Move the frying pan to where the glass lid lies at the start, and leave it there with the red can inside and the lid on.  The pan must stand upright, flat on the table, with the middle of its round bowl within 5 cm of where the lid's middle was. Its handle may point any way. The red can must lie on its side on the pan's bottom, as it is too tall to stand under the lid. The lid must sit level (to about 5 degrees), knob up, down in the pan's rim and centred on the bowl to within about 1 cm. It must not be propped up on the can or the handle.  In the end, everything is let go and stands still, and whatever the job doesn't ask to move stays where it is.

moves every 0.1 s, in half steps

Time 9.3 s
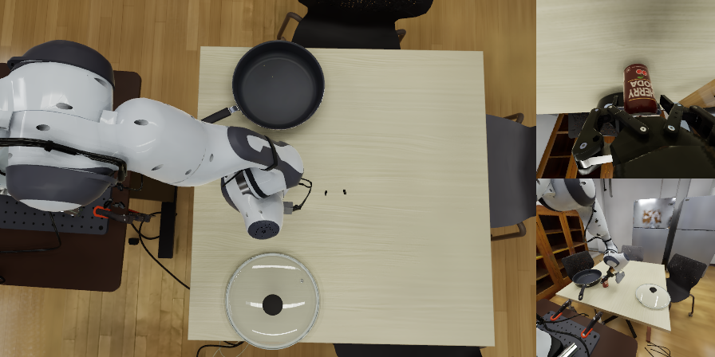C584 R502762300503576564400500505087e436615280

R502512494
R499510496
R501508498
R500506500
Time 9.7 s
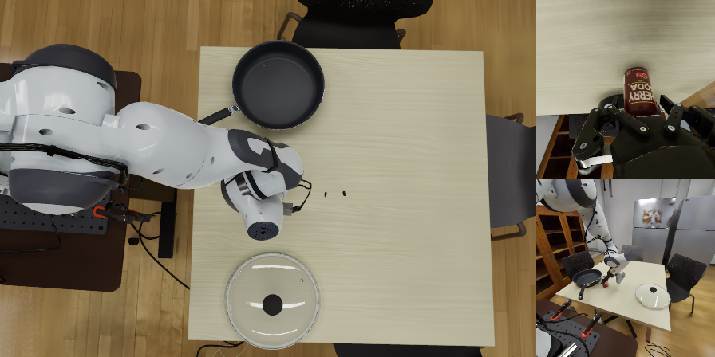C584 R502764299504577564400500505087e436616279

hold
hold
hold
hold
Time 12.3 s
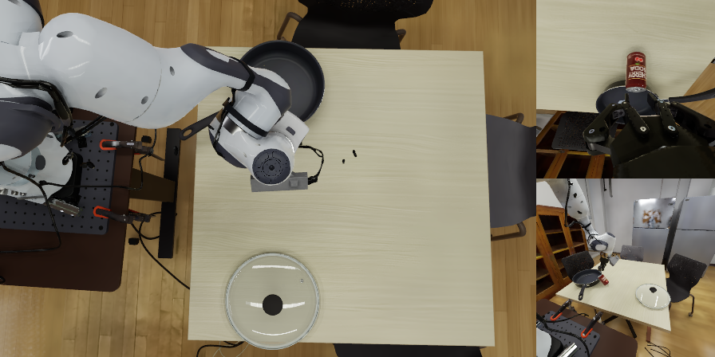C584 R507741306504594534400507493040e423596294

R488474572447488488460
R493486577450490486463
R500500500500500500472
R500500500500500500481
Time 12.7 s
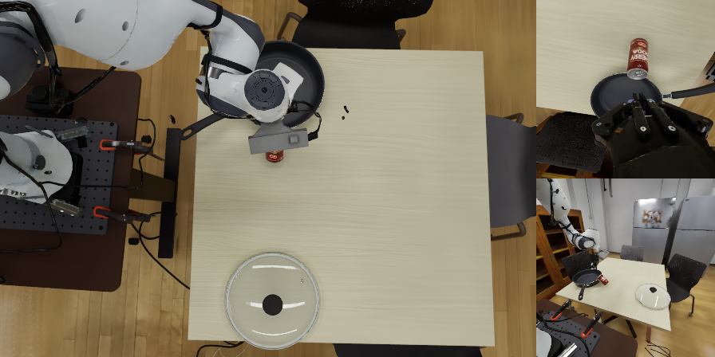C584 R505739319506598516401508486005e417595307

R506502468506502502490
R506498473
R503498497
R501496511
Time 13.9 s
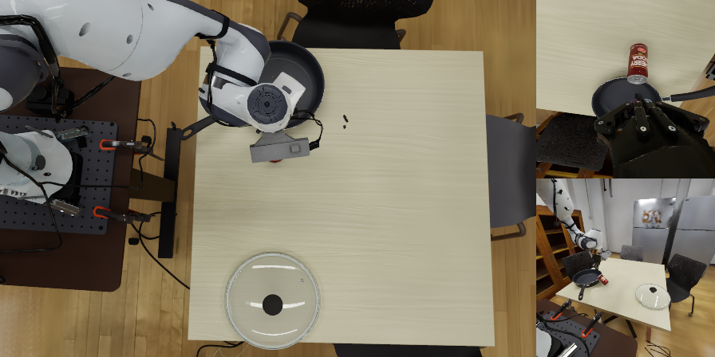C584 R506739315506598519401508487000e419595305

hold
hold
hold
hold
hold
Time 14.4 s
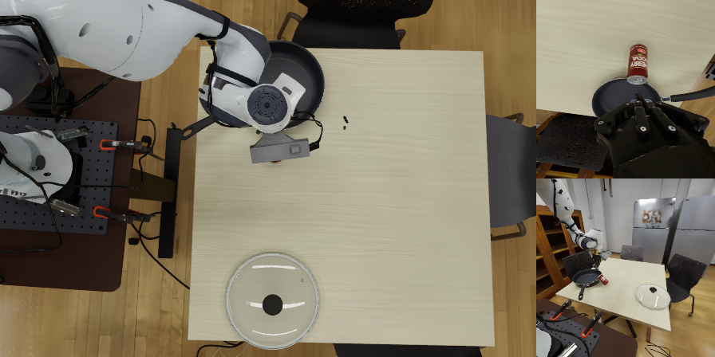C584 R506739315506598519401508487000e419595305

R500504492496502501540
R501508484493504502540
R501514475490506505540
R501518471486508506540
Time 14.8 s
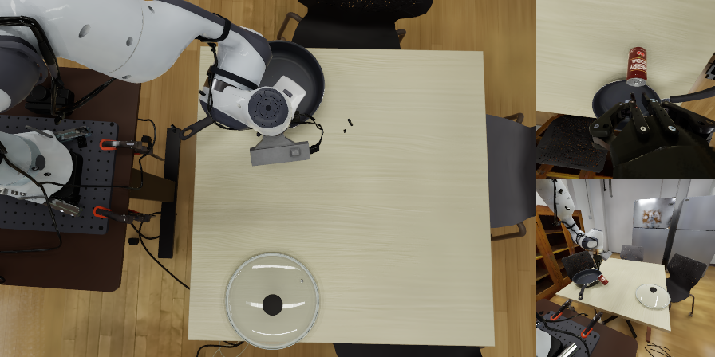C584 R506739312505598518401507488024e419595305

R501524469483508507540
R503528470481508507540
R505534470479508508540
R508538469477508507540
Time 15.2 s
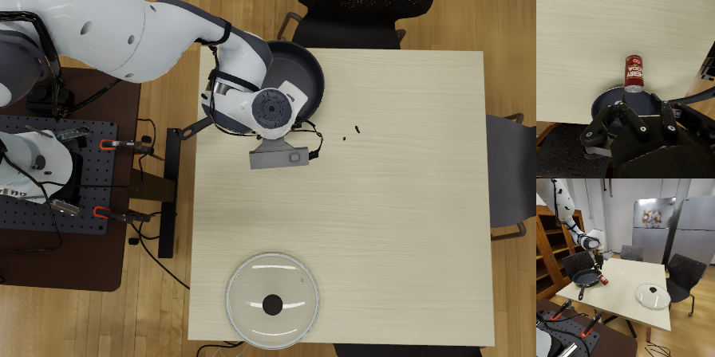C584 R505741308502599513400503491060e419596306

R509544471479508506531
R510550474480506504523
R508568480484504503514
R509582484487502502505
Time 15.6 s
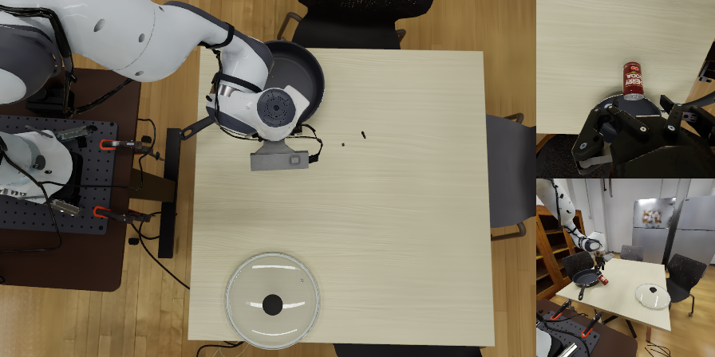C584 R505746305500600508400500494087e421600309

R510570487489502501500
R515572492490502499500
R518568497492504498500
R518566502495504496500e530550497
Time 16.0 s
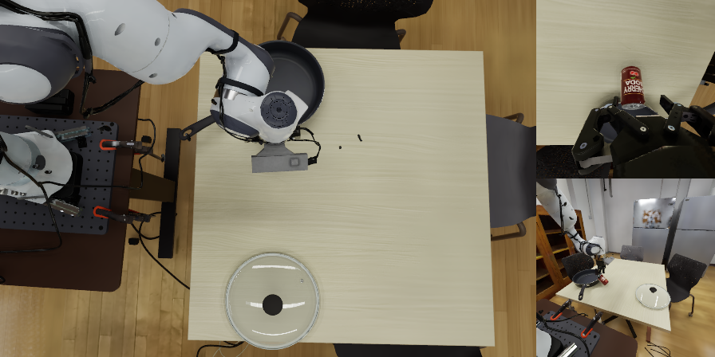C584 R504754304497600505400498493087e424606311

R518558502495504494500e527544494
R517554499495504494500
R515546498495504496500
R515542498495502496500
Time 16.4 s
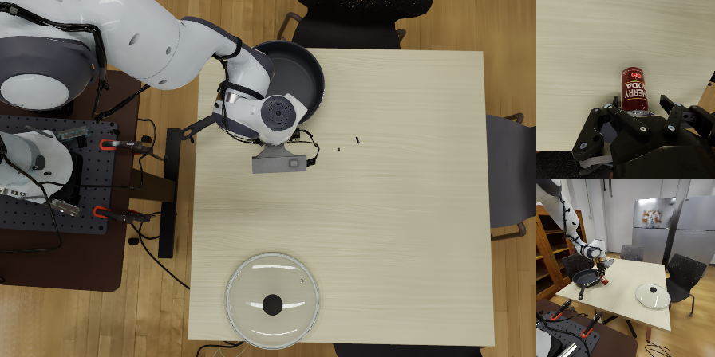C584 R505759304498600505400498494087e427610310

R515540500495502496500
R515538500495502494500
R515536500495502494500
R513534500495502494500
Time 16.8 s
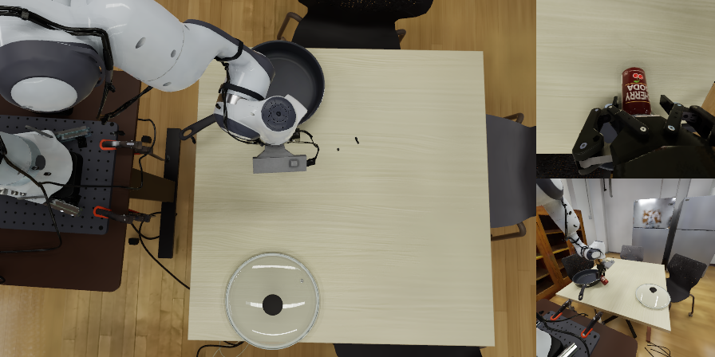C584 R505762305498600505400498493087e428612310

R513530500497502497500
R513528500
R513524500
R511524499
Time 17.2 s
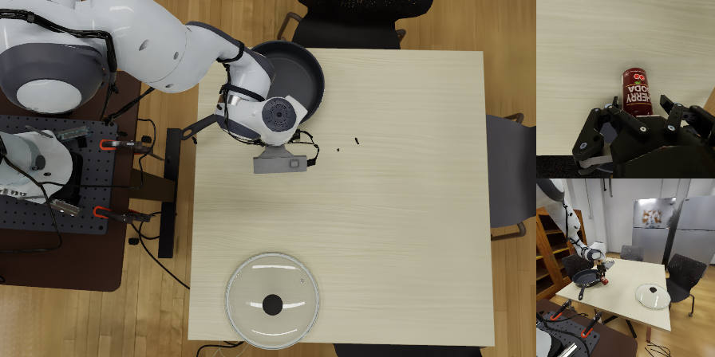C584 R505763305498600505400498493087e428613310

R511522499
R508522500
R508520500
R508520500
R508518500
R508518500
R509518499
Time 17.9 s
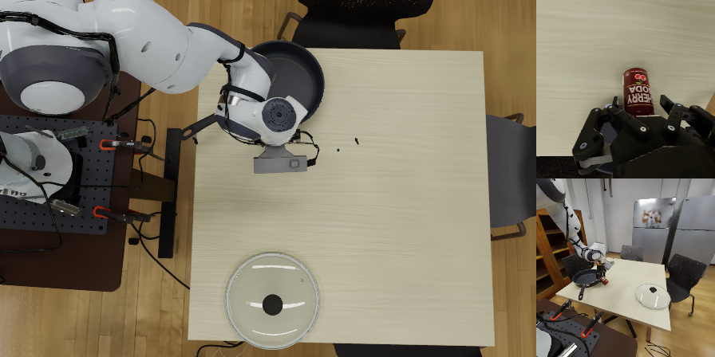C584 R506765305499600505400499494087e429614310

R507514498
R505508497
R503502499
hold
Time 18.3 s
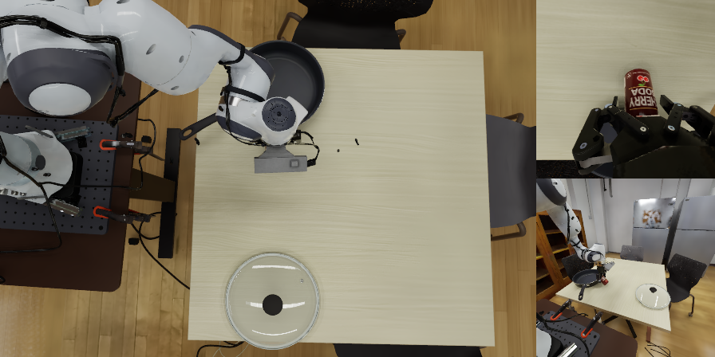C584 R507767305499600503400500494087e430616310

R500494500
R498496499
R498496499
R496496499
R498496499
R498496499
R497496501
R497496501
R497496501500500500460
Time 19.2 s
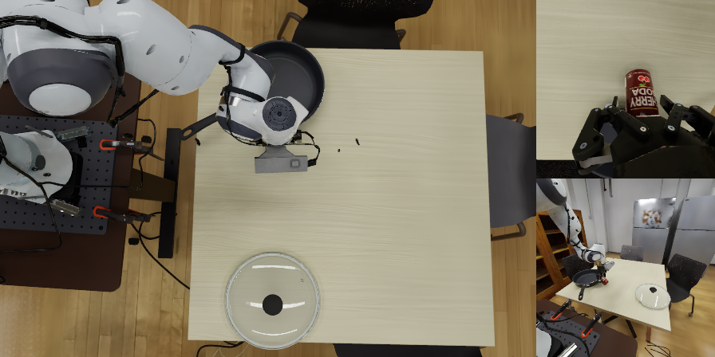C584 R507766305500600503400500494085e430616310

R497496501500500500460
R497496501500500500460
R497496501500500500460
R496496501500500500460
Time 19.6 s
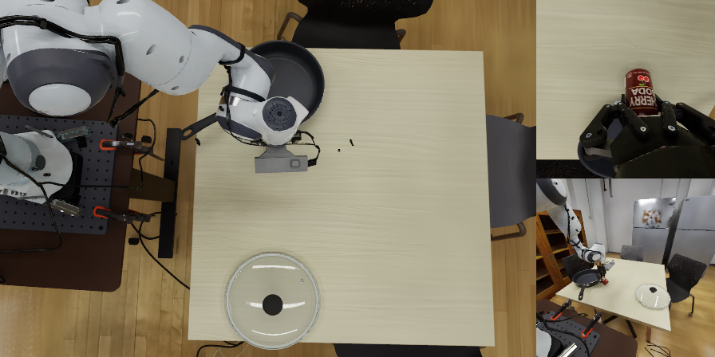C584 R507766305500600503400500494058e430616310

R496496501500500500460
R496496501500500500460
R496496501500500500460
R496496501
R496496501
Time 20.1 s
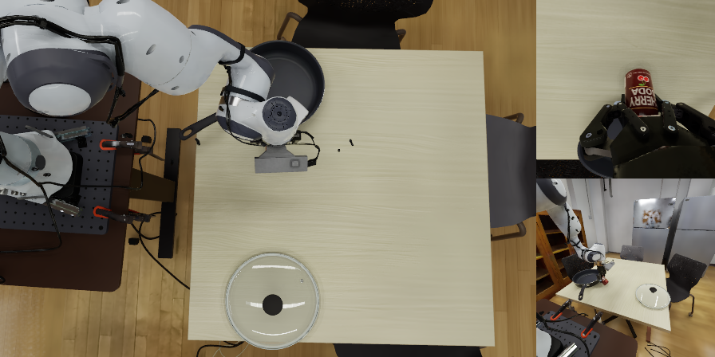C584 R507766305500600503400500494058e430616310

R498496499
R498498499
R501474498
R501452498
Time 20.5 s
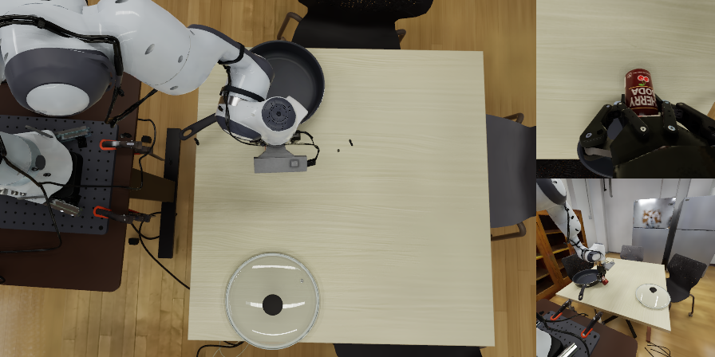C584 R507765305500600504400500495058e429614310

R501412496489496496490
R499378496476492495490
R495370522462486494490
R490378551456484493490
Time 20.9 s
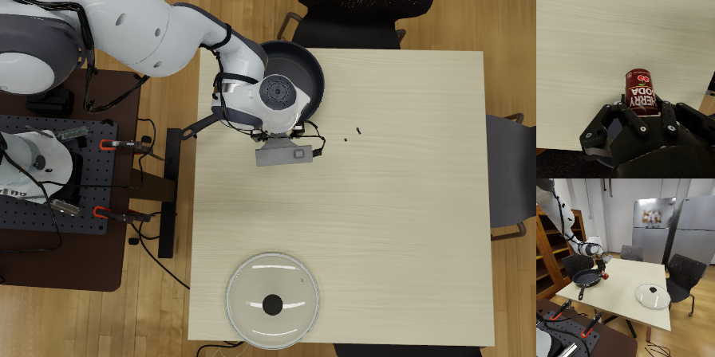C584 R509750305503600492401503489058e422607315

R490418579458486493490
R495458591463488493490
R502486587464490493490e453534584
R513500552472492495490e475540559
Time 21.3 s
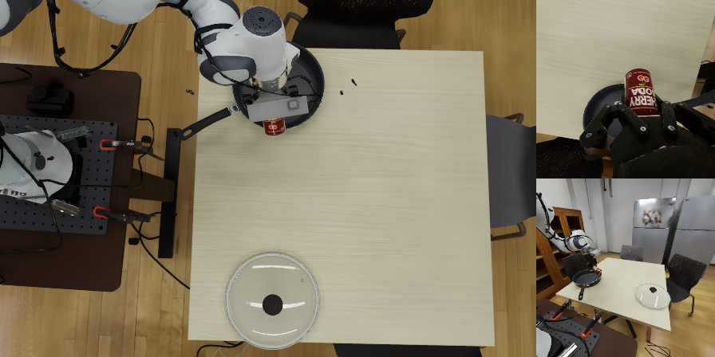C584 R505741320508597476402503481058e410603329

R527508548472494495490
R538510554471492493490
R544510573467492492490
R540510567471492491490
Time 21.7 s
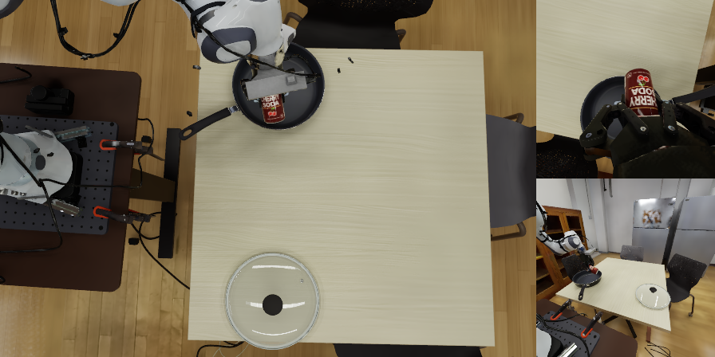C584 R505741329510594467402502478058e406608335

R539518577469490490490
R541524578468490490490
R543528585463488491490e493606555
R542524567469490490490e500594540
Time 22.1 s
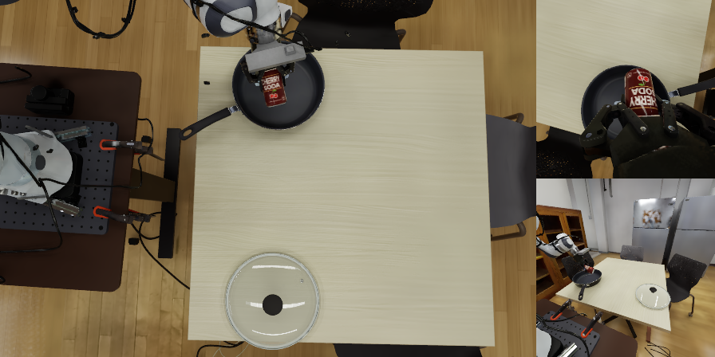C584 R506743340514589456404502473058e403616342

R539546556466488489490
R536568547461486490490
R532570537463488491490
R530586530464486489490
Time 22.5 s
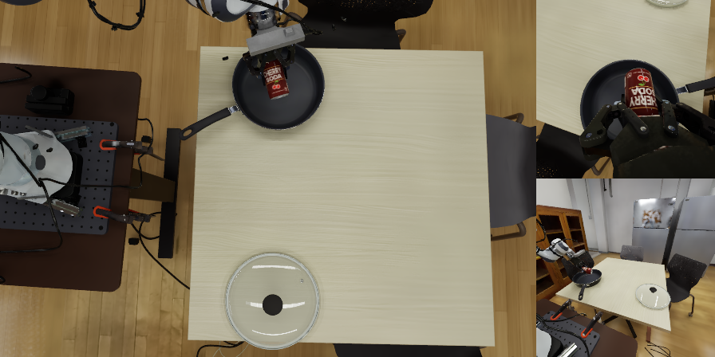C584 R507750345519582445405500468058e403628347

R529590522468488490490
R527586513470488489490
R526566510476490490490
R524556510482492492490
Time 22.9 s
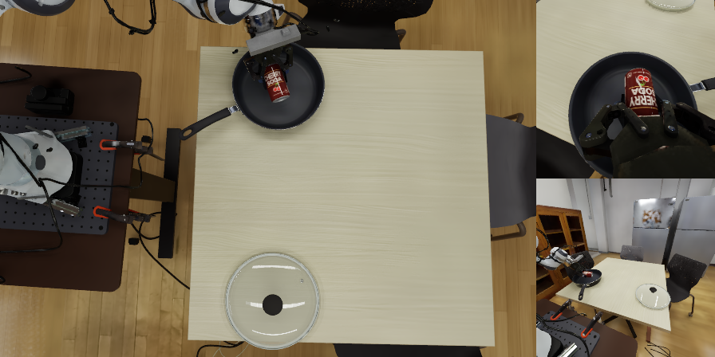C584 R508761346523575438407500464058e403641349

R522544511487494494490
R519538512489496495490e518560489
R518536510490496497490e519552485
R514536509494498498490
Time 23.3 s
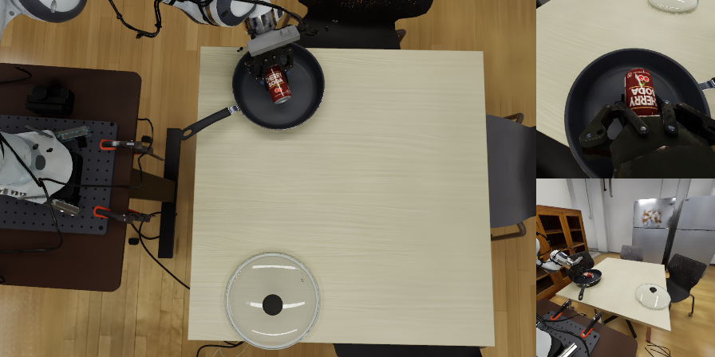C584 R509765346526572436407500463058e404646349

R512538508
R510534507
R508532509
R505530510
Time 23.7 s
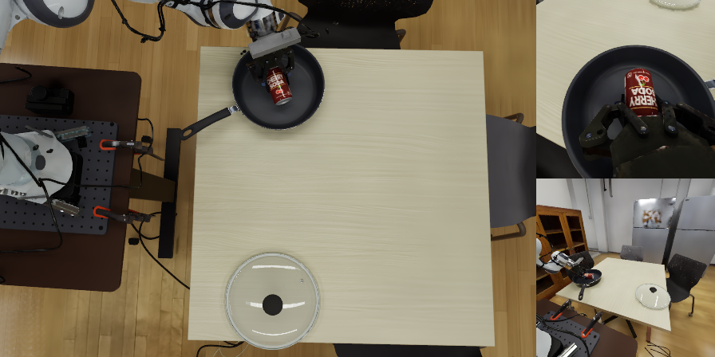C584 R510767346526573436407500463058e405648348

R505528510
R506526508
R504526508
R504524508e520528483
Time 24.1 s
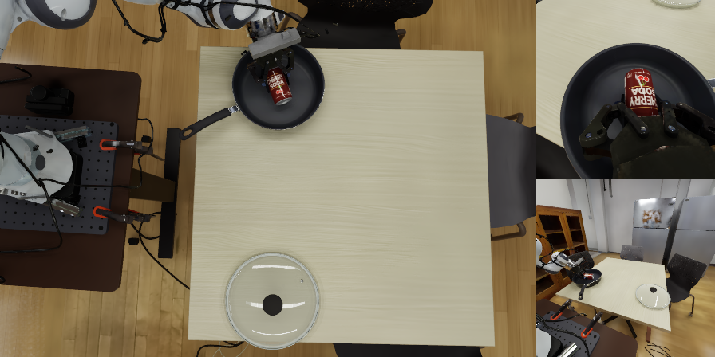C584 R510768347526573436407501463058e406649347

R504524508e519526485
R504520508
R505516506
R502512507
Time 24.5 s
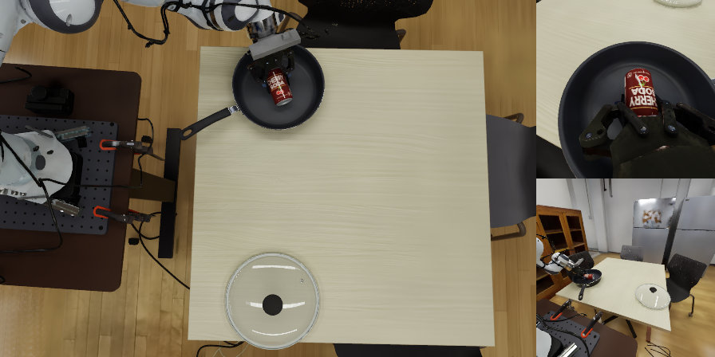C584 R510770346526572436407501462058e407650346

R500512506
R501512509
R505510510
R506508506
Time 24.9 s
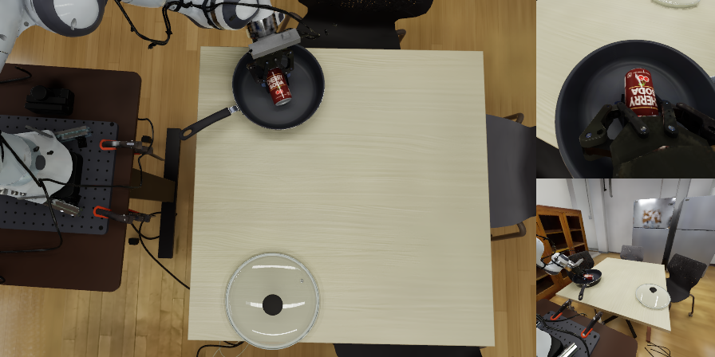C584 R510771347526572435407500463058e408651346

R505504504
R504502501
hold
hold
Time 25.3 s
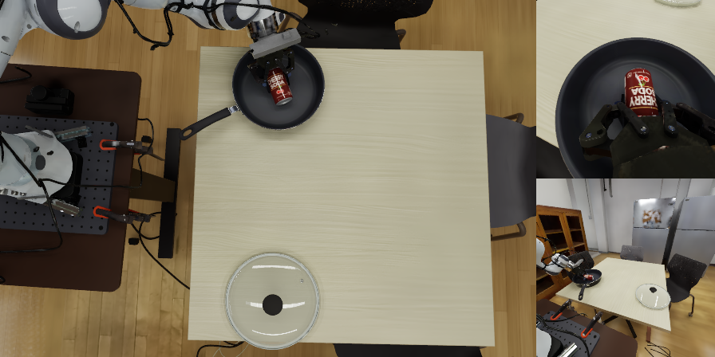C584 R511772348526572435407500462058e408653345

R501496498
R499496497
R499496497
R499496497
R499496497
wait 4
R496496499498500499528
R496496499498500499528
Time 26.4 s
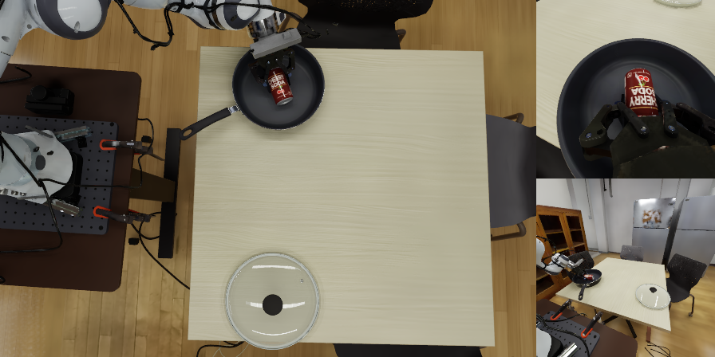C584 R511771347526571435407500462062e408653345

R496492499498500499528
R496490501500500500522
R493462502499500502513
R492434500
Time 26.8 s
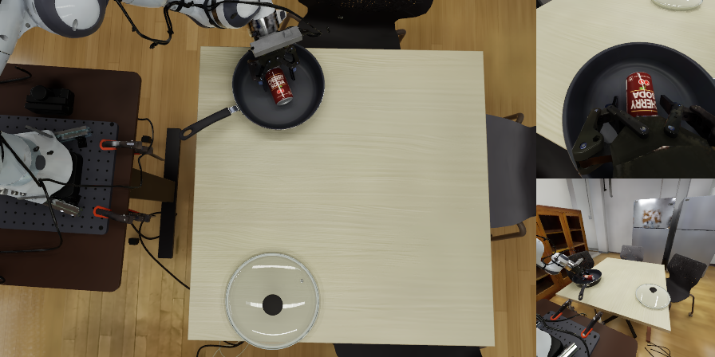C584 R512769347527570434407501462087e408651346

R490394499508508502500
R485364500514516502500e490360499
R479362468522526503500e495338484
R472370437529532503500
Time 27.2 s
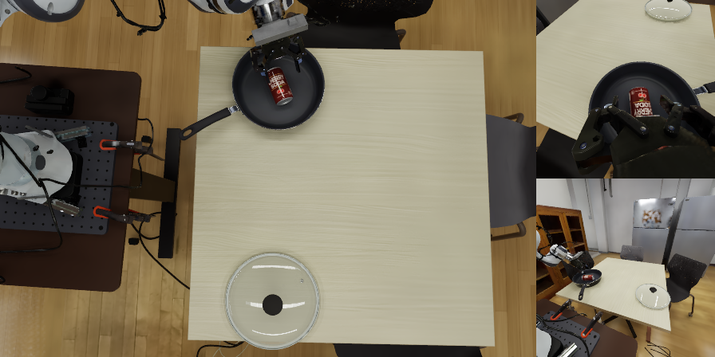C584 R514750346525572436405505469087e407637346

R467414410526530504500
R466454399526524504500
R470488403525520501500
R473506431519512500500
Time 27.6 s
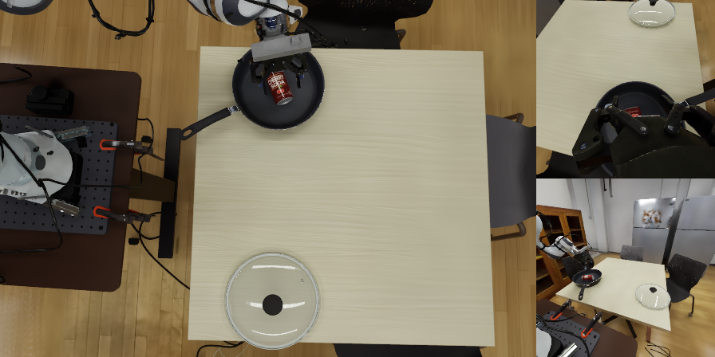C584 R512740331516578439402506482087e407621342

R478510435519512500500
R482510436520514498500
R487508427521516498500
R491504443520514498500e519456460
